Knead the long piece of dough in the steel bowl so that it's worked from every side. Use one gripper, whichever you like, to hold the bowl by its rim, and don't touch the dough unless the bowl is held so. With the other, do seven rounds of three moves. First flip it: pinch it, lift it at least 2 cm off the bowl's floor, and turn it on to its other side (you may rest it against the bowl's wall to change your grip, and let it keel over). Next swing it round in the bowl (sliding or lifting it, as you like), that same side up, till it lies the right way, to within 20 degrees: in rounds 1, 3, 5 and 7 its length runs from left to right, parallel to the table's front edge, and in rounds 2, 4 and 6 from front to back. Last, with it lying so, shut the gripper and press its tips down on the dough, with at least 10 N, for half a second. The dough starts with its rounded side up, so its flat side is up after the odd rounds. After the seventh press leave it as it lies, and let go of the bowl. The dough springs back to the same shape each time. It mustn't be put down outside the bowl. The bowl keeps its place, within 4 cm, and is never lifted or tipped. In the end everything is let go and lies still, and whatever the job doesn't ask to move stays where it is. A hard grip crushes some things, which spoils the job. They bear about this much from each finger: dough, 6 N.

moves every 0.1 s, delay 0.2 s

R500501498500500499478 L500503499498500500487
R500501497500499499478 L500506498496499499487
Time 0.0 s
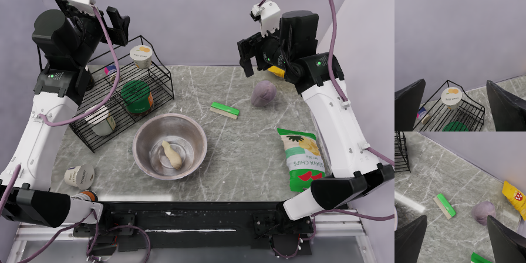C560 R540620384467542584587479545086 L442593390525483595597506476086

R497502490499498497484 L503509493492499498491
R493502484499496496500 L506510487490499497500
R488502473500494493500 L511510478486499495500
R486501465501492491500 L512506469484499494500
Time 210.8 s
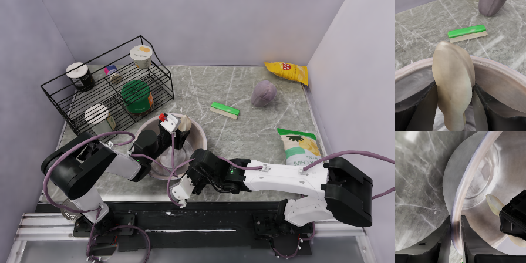C560 R494697322440576524447440560015 L488691363562509578578498438044

L502511502
L502512502
L502513501498501502500
L502512501498501502500
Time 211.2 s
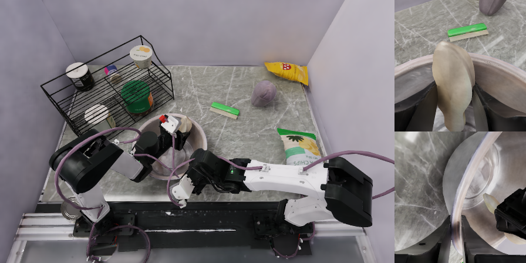C560 R494697322440576524447440560015 L488694363562508578578498438044

L502509501
L502509501
L502507501
L502505501499501501517
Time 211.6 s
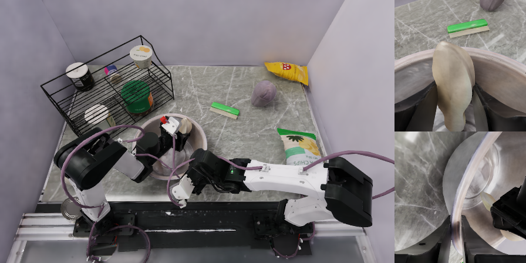C560 R494697322440576524447440560015 L488695363562510578578498438044

L502505501499501501517
L502505501499501502513
L501509500498501503500
L501510500497501503500
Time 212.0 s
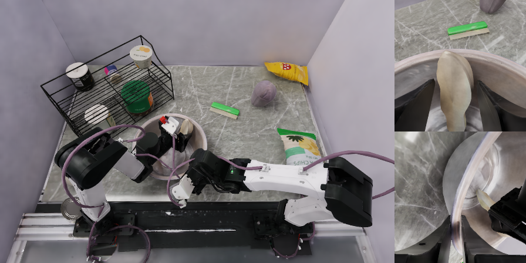C560 R494697322440576524447440560015 L489694364562507578578498438060

L501509500497501503500
L500507500498501502500
L500506500
L499506499
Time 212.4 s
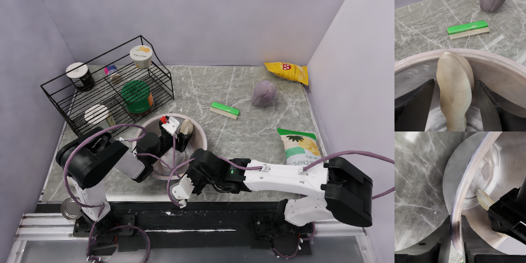C560 R494697322440576524447440560015 L489695364562509578578498438060

L500504499
L500502499
hold
hold
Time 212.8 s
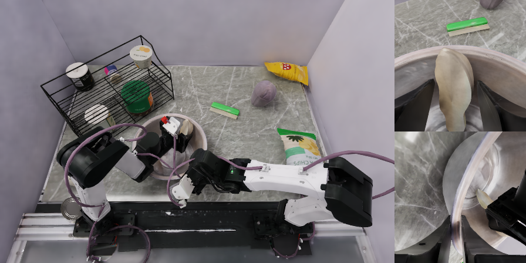C560 R494697322440576524447440560015 L489696364563510577578498437060

hold
hold
L499502499499500502500
L498505499497500503500
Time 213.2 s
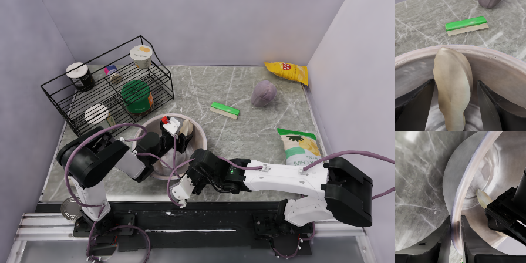C560 R494697322440576524447440560015 L489697363563511577577498437060

L498508498495500505500
L498508498493500506500
L497506498491499508500
L497501498490499509500
L496499497488500510500
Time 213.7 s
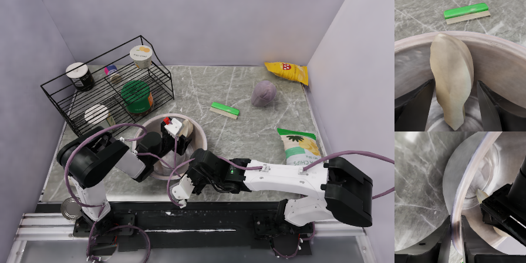C560 R494697322440576524447440560015 L488702362562522575577497437060

L494501495486499513500
L492505493482499516500
L491507491480500518500
L489506491478499519500
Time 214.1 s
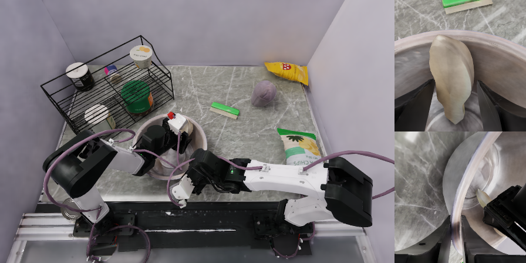C560 R494697322440576524447440560015 L489701362560535572577497437060

L488506490477499520500
L488506488476499521500
L487504488476499521500
L486505487476499522500
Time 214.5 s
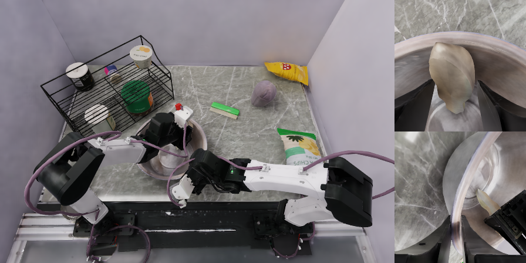C560 R494697322440576524447440560015 L489700363553557563578497437060

L486510486475500523500
L486516485473500524500
L486516484473500525500
L487512485475500523500
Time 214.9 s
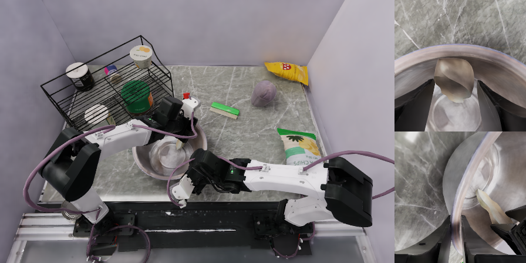C560 R494697322440576524447440560015 L489697364543575550578497437060

L488508486478500521500
L488507487480500519500
L488506488483500517500
L489505490486500515500
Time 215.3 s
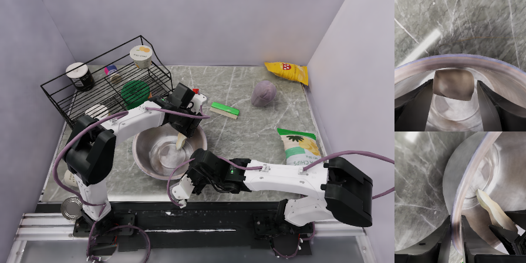C560 R494697322440576524447440560015 L490698365531589534578496438060

L490503490488501513500
L492502492491501510500
L494501494494501508500
L493502493496501507495
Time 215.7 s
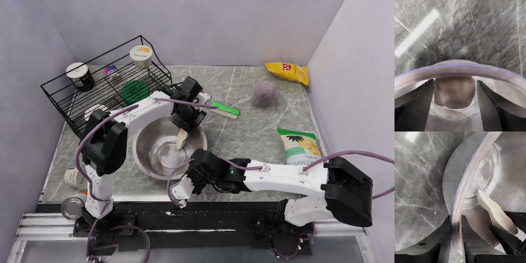C560 R494697322440576524447440560015 L490699366523594524579497438060

L494501494497500506495
L494501494498500505495
L494501495499500504495
L494501495499500504495
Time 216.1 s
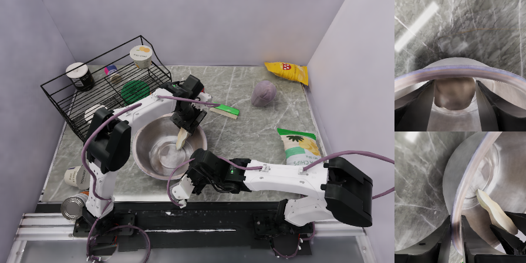C560 R494697322440576524447440560015 L490699365521595522578497438056

L494501495499500504495
L495501495499500504495
L496500497499500503495
L496500498500500502495
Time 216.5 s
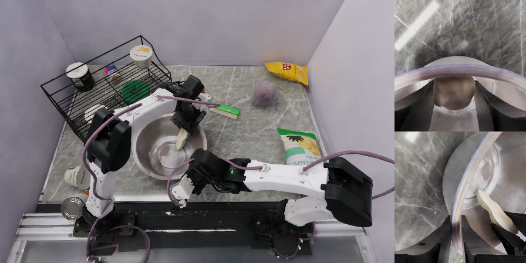C560 R494697322440576524447440560015 L490699365520596521578498438049

L497500500500500501495
L498500501500500501495
L498500501500500501495
L498500501500500500495
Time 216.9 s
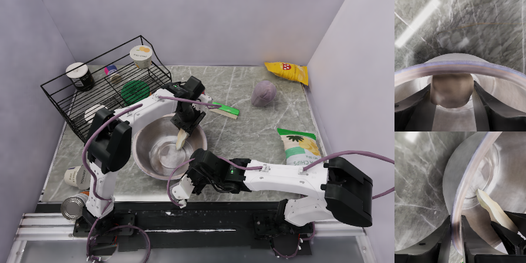C560 R494697322440576524447440560015 L489699364518596521578498438045

L499500501500500500508
L499499501
L501498500501500499500
L500492500503500498500
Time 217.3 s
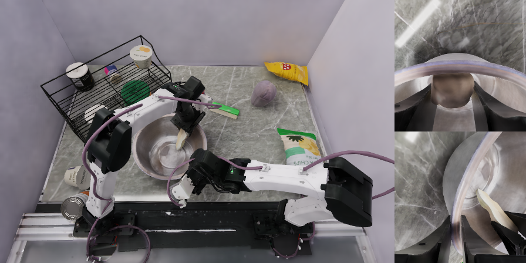C560 R494697322440576524447440560015 L489699364518596521578499438044

L500486500505500496500
L499478500508500494500
L499469499512500491500
L500459499516500486500
L502453502520500482500
L507449508524499477500
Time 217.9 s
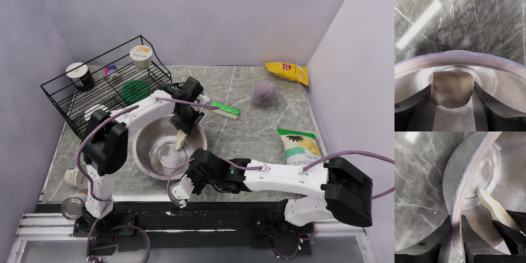C560 R494697322440576524447440560015 L487697362519595524578500438044

L511448512527499474500
L511452515529499472500
L511455517529499470500
L511456518529499469500
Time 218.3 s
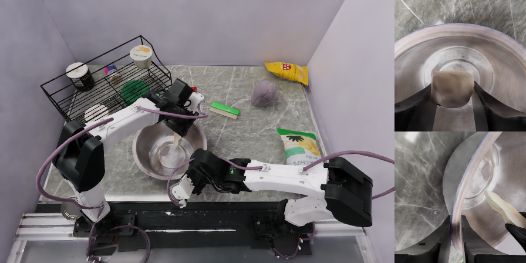C560 R494697322440576524447440560015 L485688359532586540578500438044

L512454518530499467500
L511453514531500466500
L509451511532500465500
L507450507532500465500
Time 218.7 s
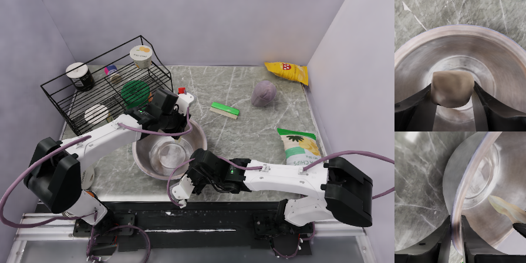C560 R494697322440576524447440560015 L483686359545570555579498439044

L506448505533501464500
L505452503534501464500
L503456502534501464500
L504463502531501468500
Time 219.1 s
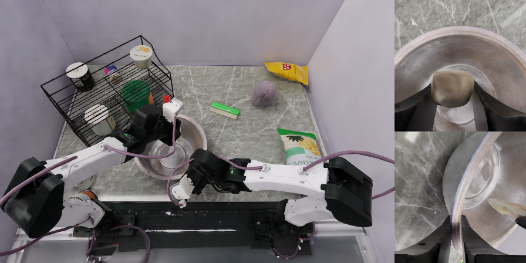C560 R494697322440576524447440560015 L479686356555548568579494439044

L505467502527502471500
L506474503521502477500
L506488503515502482500
L506485502512502486500
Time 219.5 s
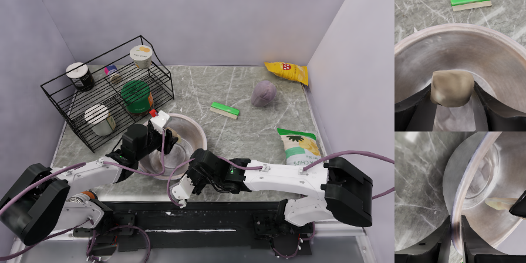C560 R494697322440576524447440560015 L477690355560529574579491440044

L506487502509503488500
L506485502508503489500
L506490501506503491500
L505493499504502492500
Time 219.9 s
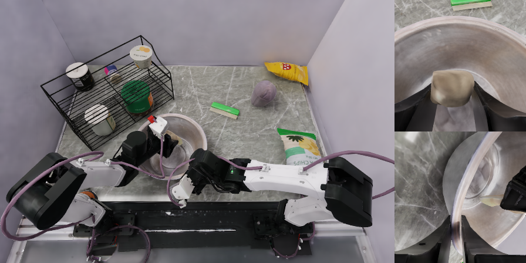C560 R494697322440576524447440560015 L477695355561526575579489440044

L504492498504502493517
L503492497503502493517
L503492497503502493513
L503490497503502493500
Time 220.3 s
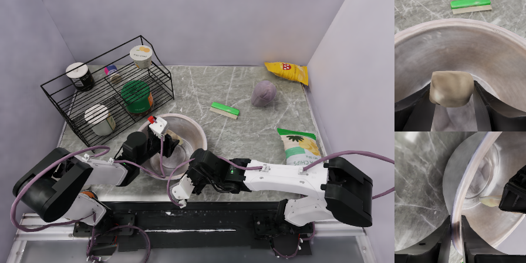C560 R494697322440576524447440560015 L478696355561525575579489440060

L504489497503503493500
L503489497503503493500
L503489498503502494500
L501494498501501497513
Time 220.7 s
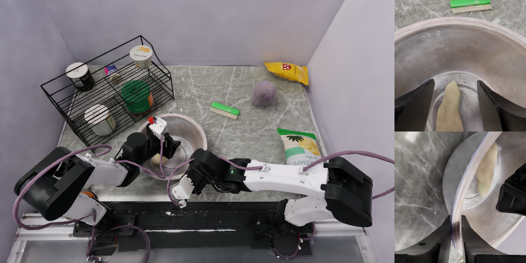C560 R494697322440576524447440560015 L478696355562524575578488439061

L500499498499501500513
L498506496495501504510
L496510493492501508500
L493513491489501512500
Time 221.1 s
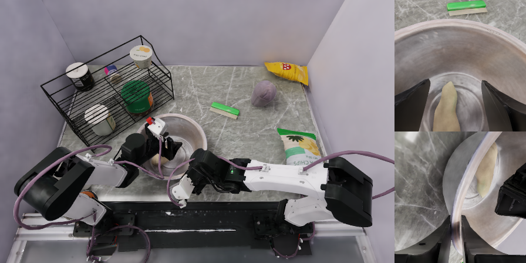C560 R494697322440576524447440560015 L478695354563523574577486438073

L492510490487501515500
L493508490486501518500
L491509488484502521500
L490511485482502524500
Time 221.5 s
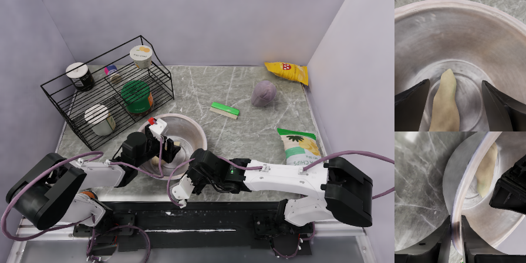C560 R494697322440576524447440560015 L477698352561536570578485439073

L488512483481502525500
L489511484485502521500
L488509484486502521500
L488507484485503522500
